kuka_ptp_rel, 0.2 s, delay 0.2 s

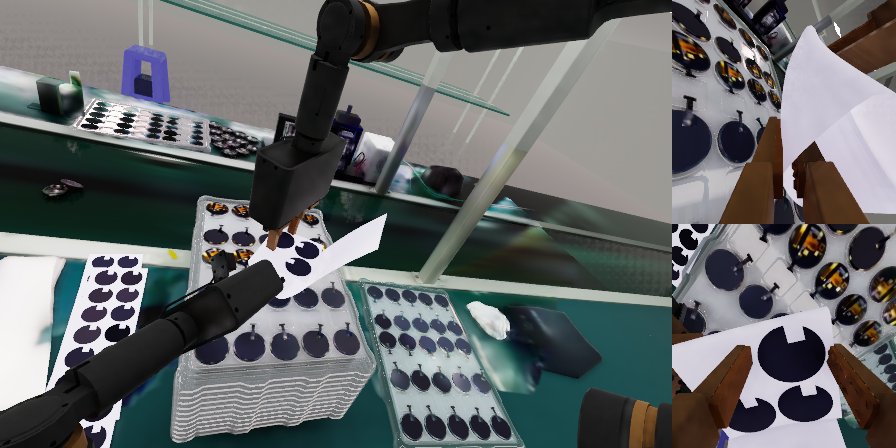R joints 78 90 98 74 -8 65 -16, 558 -267 281, 3 -4 -100, 42 -91 4, 42. L joints -5 105 -5 -84 -8 37 -116, 528 -232 235, 42 -88 -21, -42 -39 82, 3. Base. Head -40 41. Camera 261 -26 577, 55 -64 -54, -57 -76 31

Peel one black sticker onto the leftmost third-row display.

R: PTP_REL {A1 -0.01, A2 0.00, A3 0.00, A4 0.00, A5 -0.13, A6 -0.03, A7 0.00}
R: GRIP(33.3)
L: GRIP(0.0)
